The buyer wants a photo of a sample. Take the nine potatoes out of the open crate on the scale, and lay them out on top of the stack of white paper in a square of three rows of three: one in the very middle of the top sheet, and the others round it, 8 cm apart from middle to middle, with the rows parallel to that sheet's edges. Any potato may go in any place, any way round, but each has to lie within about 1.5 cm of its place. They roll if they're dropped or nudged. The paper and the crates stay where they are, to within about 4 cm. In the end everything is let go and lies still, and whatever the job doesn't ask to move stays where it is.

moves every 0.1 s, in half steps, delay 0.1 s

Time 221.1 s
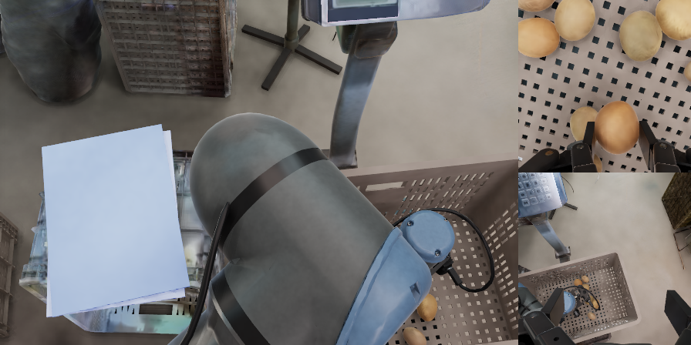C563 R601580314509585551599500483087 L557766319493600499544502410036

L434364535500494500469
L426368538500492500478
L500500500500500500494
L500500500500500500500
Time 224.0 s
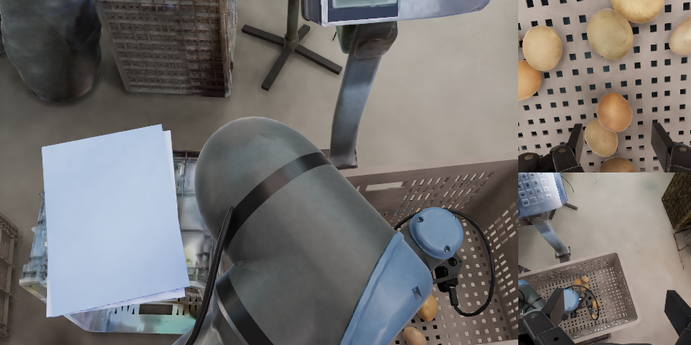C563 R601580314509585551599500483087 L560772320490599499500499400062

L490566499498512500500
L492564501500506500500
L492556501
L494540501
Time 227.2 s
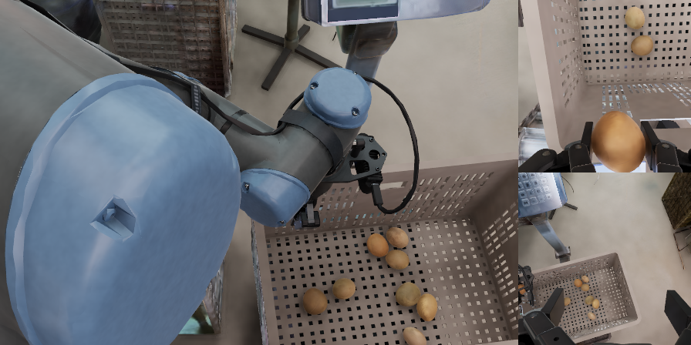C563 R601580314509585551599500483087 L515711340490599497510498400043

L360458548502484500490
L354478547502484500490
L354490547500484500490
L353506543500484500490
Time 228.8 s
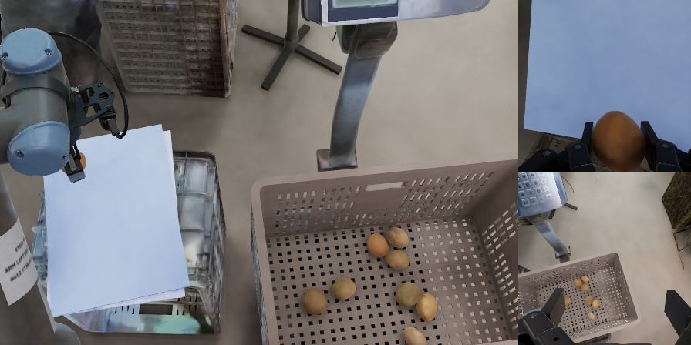C563 R601580314509585551599500483087 L417733368491599494543499410043

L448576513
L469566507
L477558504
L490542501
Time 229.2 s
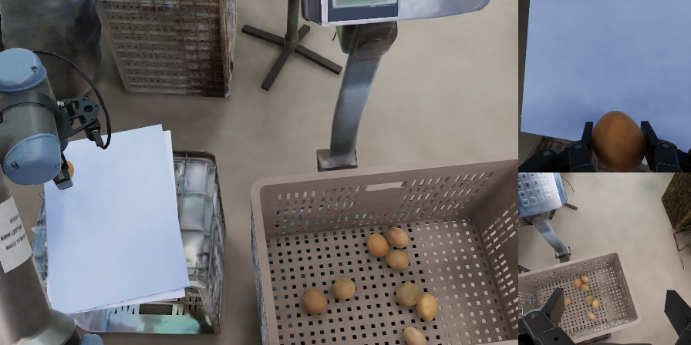C563 R601580314509585551599500483087 L408747370491599494544498410043

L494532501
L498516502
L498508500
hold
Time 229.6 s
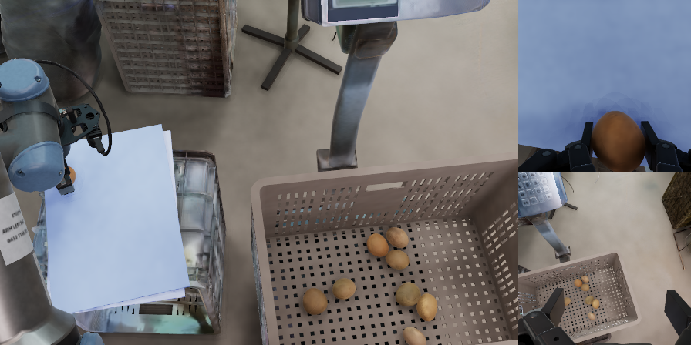C563 R601580314509585551599500483087 L407751370492599494544498410043

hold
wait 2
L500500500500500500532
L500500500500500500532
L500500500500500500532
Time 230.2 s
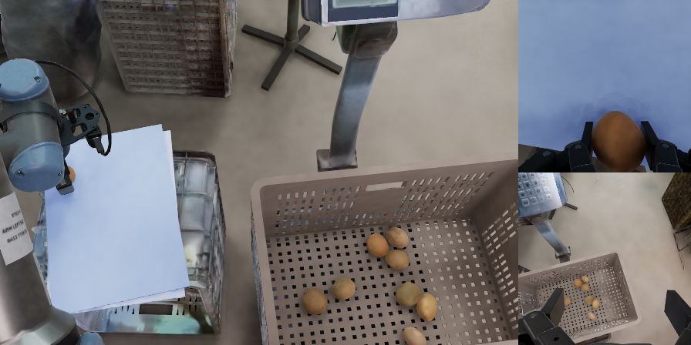C563 R601580314509585551599500483087 L407751370491599494544499410047

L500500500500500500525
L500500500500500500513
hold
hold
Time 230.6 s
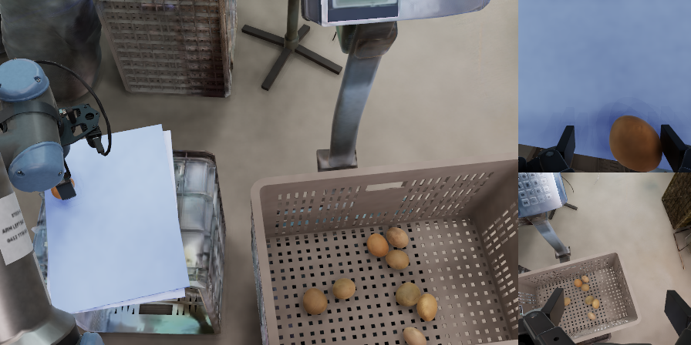C563 R601580314509585551599500483087 L407751370491599494544499410075

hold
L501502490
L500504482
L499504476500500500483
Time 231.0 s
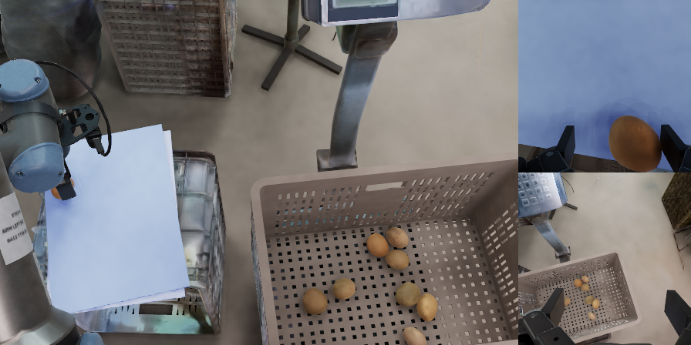C563 R601580314509585551599500483087 L407752368491599494544499410075

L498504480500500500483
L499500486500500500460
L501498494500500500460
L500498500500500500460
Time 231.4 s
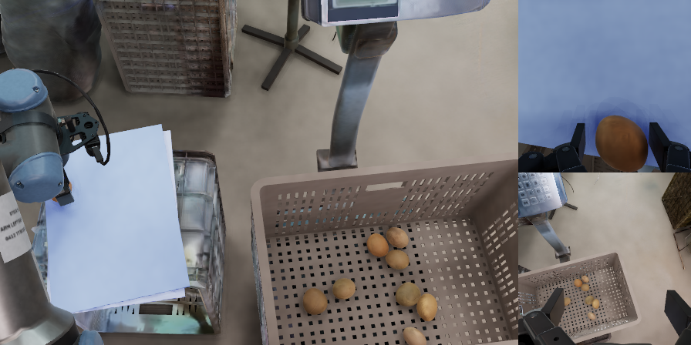C563 R601580314509585551599500483087 L407752365492599494544498410045

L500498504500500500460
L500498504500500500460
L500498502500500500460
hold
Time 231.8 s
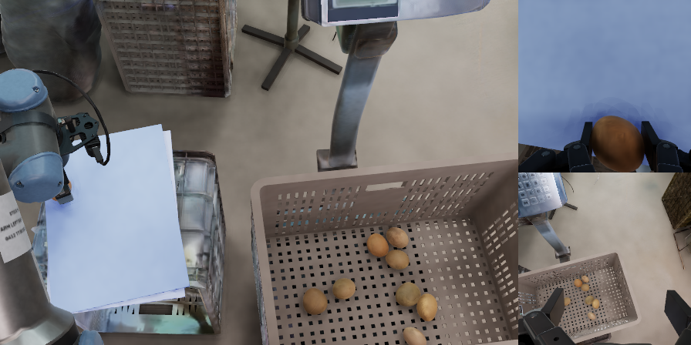C563 R601580314509585551599500483087 L407752366492599494544498410045

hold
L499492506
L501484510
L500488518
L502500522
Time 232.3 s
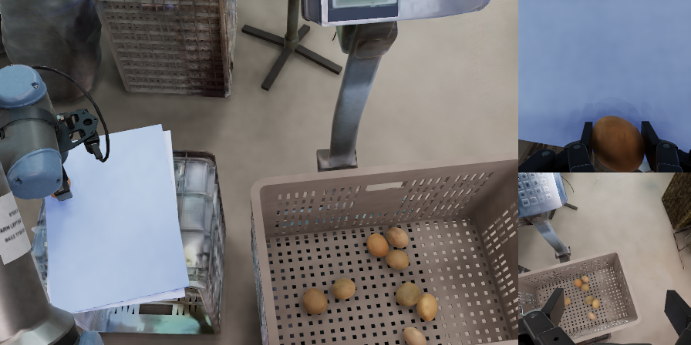C563 R601580314509585551599500483087 L407750367491599494544498410045

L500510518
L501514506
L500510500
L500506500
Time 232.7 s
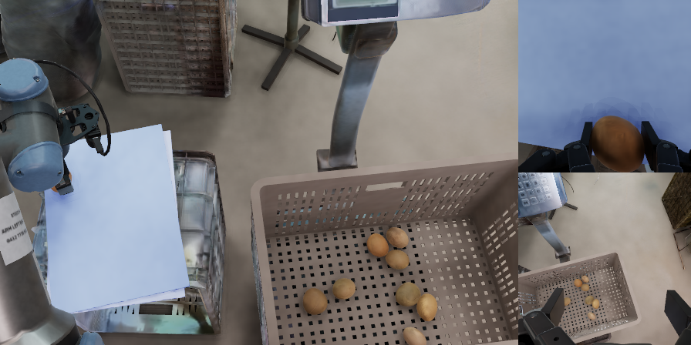C563 R601580314509585551599500483087 L407751370491599494544499410045

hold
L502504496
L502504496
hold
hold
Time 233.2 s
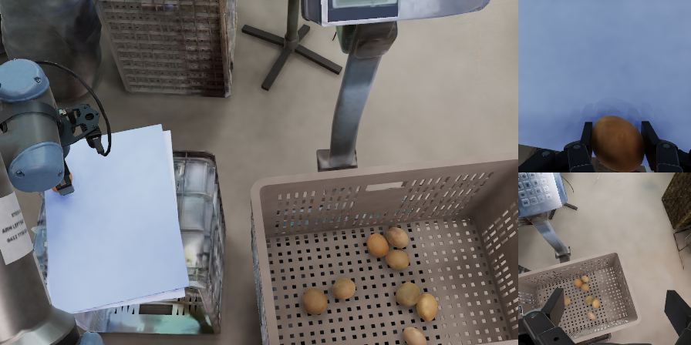C563 R601580314509585551599500483087 L407751370491599494544498410045

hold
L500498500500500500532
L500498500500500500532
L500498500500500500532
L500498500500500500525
